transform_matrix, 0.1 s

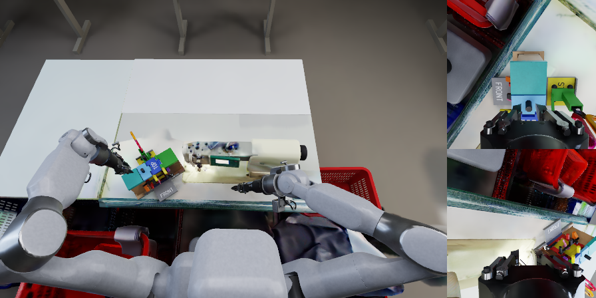R 346 -42 208, 17 62 -77, -31 77 55, 21. L 411 401 228, 10 -17 -98, 82 58 -2, 23. Camera 59 -20 1171, 43 3 -90, 2 -100 -2
right matrix: -0.936 -0.310 0.168 0.346 -0.145 0.772 0.619 -0.042 -0.322 0.555 -0.767 0.208; gripper: 0.021
left matrix: -0.570 0.815 0.100 0.411 0.798 0.579 -0.171 0.401 -0.197 -0.018 -0.980 0.228; gripper: 0.023

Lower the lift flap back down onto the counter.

right matrix: -0.936 -0.311 0.167 0.346 -0.146 0.772 0.619 -0.042 -0.321 0.555 -0.768 0.207
left matrix: -0.571 0.813 0.115 0.402 0.796 0.582 -0.165 0.423 -0.201 -0.003 -0.980 0.257; gripper: 0.024
